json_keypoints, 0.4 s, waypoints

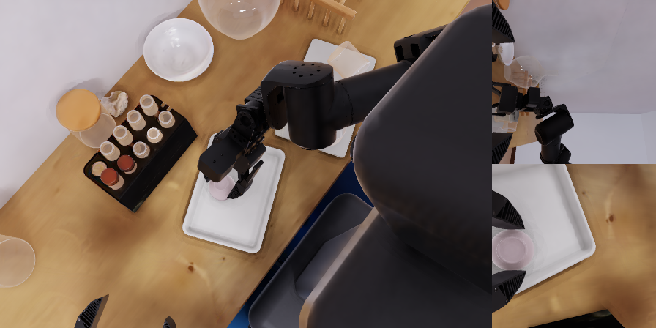R 299 29 37, 0 49 -87, 100 0 0, 49. L 248 262 259, 34 -93 17, -94 -34 1, 94. Camera 140 150 951, 16 -20 -97, -78 -62 0
{"right": {"points": [299.1, -29.8, 141.0, 264.5, 29.2, 36.5, 333.9, 29.5, 36.7]}, "left": {"points": [207.0, 373.2, 238.9, 193.9, 242.6, 259.7, 301.4, 281.8, 258.9]}}

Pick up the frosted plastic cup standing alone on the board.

{"right": {"points": [298.7, -29.3, 138.2, 255.6, 29.8, 33.9, 341.1, 29.9, 33.6]}, "left": {"points": [207.0, 374.0, 239.0, 193.9, 243.3, 259.4, 301.4, 282.5, 258.9]}}
